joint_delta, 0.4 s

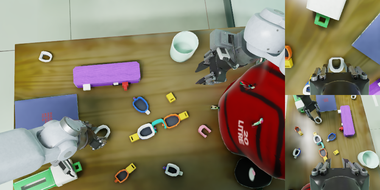R joints -102 -50 62 101 73 -23 -53, 451 -142 238, 3 38 -93, 100 -9 0, 34. L joints -47 -32 115 -122 89 -29 12, 357 160 16, 21 -27 -94, 78 63 -1, 46. Camera 121 43 1229, 28 -2 -96, -9 -100 0

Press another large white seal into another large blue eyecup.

R500500500500500500500501 L500499500500498501501454
